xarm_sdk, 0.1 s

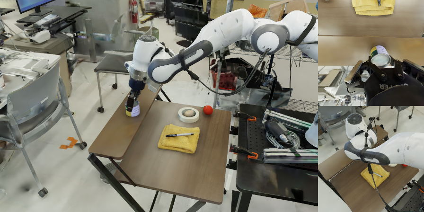R 833 71 166, 24 3 -97, -8 100 1, 65. Camera 393 1059 882, 25 -80 -55, -95 -30 0
arm.set_servo_cartesian([832.9, 71.3, 165.9, 179.7, 14.0, -175.2])
arm.set_gripper_position(622)

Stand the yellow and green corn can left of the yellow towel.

arm.set_servo_cartesian([829.0, 71.2, 174.7, 179.7, 13.8, -175.2])
arm.set_gripper_position(239)
